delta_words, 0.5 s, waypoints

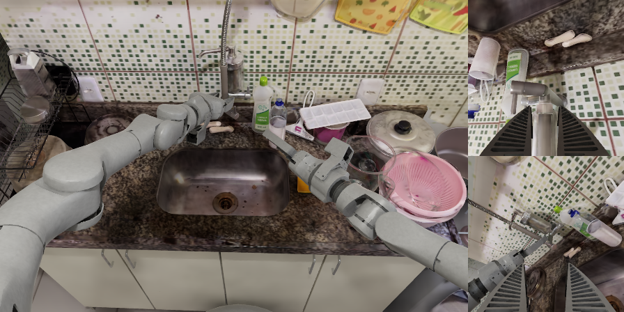R 90 769 655, -53 24 81, 53 84 10, 68. L -53 813 873, 35 49 80, -91 -1 40, 44. Camera 1030, -2 79 62, 100 3 0

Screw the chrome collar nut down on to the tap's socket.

R right 0 tipaway 0 open 2 L right 3 up 2 tipnear 2 ccw 13 open 2
